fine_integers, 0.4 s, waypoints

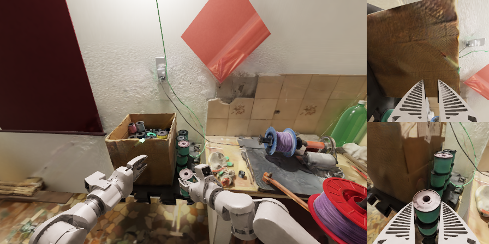R 372 12 75, 78 39 -49, 44 -90 -1, 62. L 366 198 182, 93 -31 -18, 14 -14 98, 31. Base. Camera -118 27 613, 89 0 -45, 0 -100 0
37222,1160,7491,-24619,-5656,-14397,6199,36633,19816,18221,15477,10154,9619,3108,0,0,0

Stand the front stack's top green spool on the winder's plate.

37154,908,8772,-24624,-5686,-14448,2130,36630,19788,18206,15491,10156,9596,3162,6,-7,1
